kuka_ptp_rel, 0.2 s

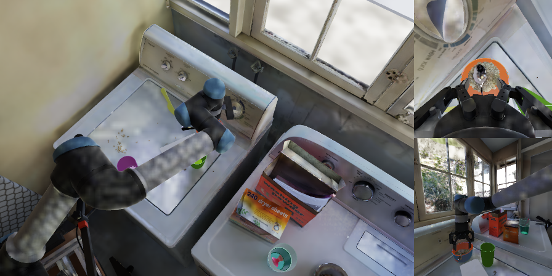R joints -189 -36 52 -106 -87 33, 829 20 61, -1 7 -100, -67 -74 -4, 69. Camera 319 -397 1227, 35 30 -89, 64 -77 0

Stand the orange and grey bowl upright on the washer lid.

PTP_REL {A1 0.01, A2 0.07, A3 0.00, A4 -0.07, A5 0.00, A6 0.01}
GRIP(68.6)
